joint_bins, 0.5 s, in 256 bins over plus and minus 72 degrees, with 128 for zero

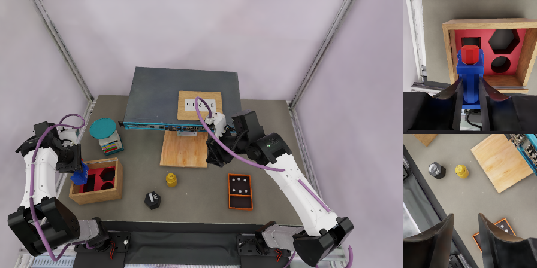R joints 31 73 83 -56 -25 -12, 235 -92 296, 31 69 -65, 83 -53 -17, 38. L joints 27 75 66 -61 5 16, 231 419 163, 33 6 -94, 18 -98 0, 22. Camera -140 -46 964, 57 -1 -82, 2 -100 3

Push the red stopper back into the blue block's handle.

128 128 128 128 128 128 111 128 127 115 141 128 127 0
